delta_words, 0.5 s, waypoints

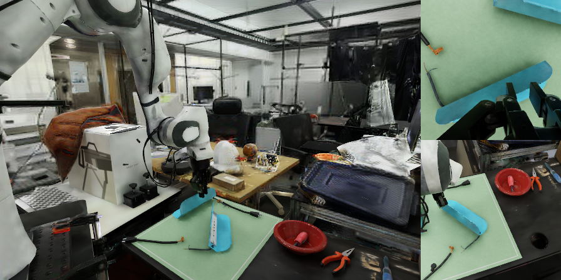R -37 405 811, 6 100 7, 45 -9 89, 24. Camera 552, 0 23 97, 100 2 0

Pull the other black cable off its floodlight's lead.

R right 118 down 25 away 70 tipaway 3 cw 10 tipright 1 open 1
